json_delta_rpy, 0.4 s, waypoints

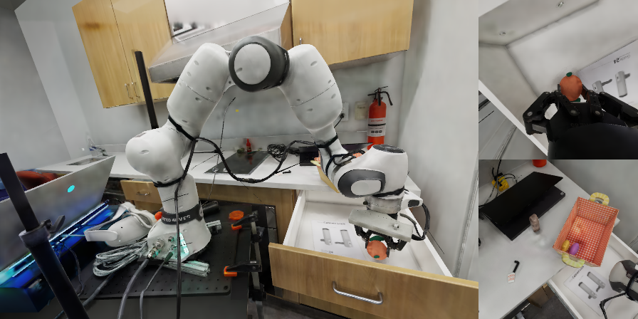R 605 8 74, 4 9 -100, -76 65 3, 52. Camera 268 -541 573, -11 96 -27, 99 8 -13

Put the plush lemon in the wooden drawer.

{"arm": {"position": {"x": -9.1, "y": 26.7, "z": 169.4}, "rotation": {"roll": 1.9, "pitch": 5.0, "yaw": 11.2}, "grip": 0.81}}
